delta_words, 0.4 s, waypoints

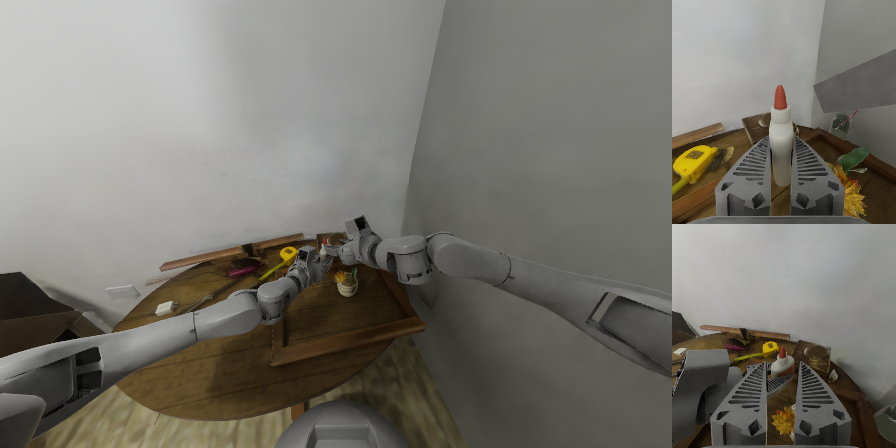R -7 429 526, -47 50 73, 84 0 54, 56. L -41 536 583, 37 34 86, 92 0 -39, 37. Base. Camera 706, 0 54 84, 100 0 0

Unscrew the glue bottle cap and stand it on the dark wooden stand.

R left 9 down 10 away 10 tipaway 0 close 1 L right 0 close 6 B500500500
